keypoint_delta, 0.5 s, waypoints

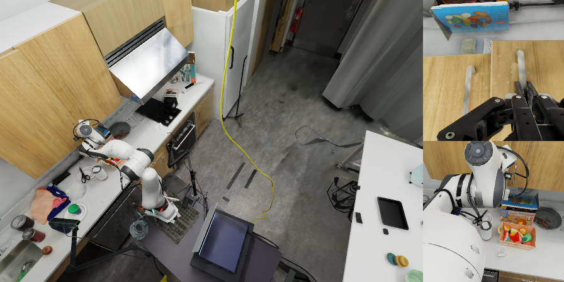R -998 1284 973, -59 70 41, -57 0 -82, 9. Camera 1871, 0 81 58, 100 0 0

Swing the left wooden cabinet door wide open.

R607500352510503506517502524
